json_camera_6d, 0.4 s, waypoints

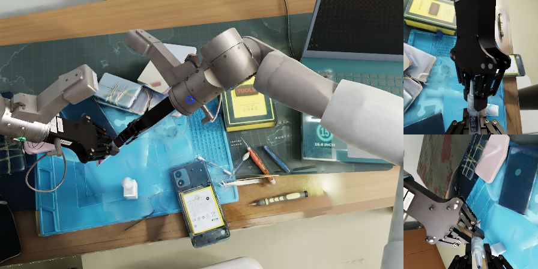R -142 10 873, -73 50 46, 41 -22 88, 18. L -166 21 883, 70 25 67, 23 81 -54, 15. Camera 969, 0 -32 -95
{"right": {"position": [-0.142, 0.010, 0.873], "rotation": [-0.542, -0.839, 0.043, 0.412, -0.220, 0.884], "gripper": 0.018}, "left": {"position": [-0.166, 0.021, 0.883], "rotation": [0.672, -0.534, -0.514, 0.229, 0.809, -0.541], "gripper": 0.015}}

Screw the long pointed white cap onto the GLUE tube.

{"right": {"position": [-0.143, 0.011, 0.873], "rotation": [-0.523, -0.849, 0.077, 0.436, -0.189, 0.880], "gripper": 0.012}, "left": {"position": [-0.164, 0.022, 0.881], "rotation": [0.669, -0.518, -0.532, 0.353, 0.852, -0.386], "gripper": 0.000}}
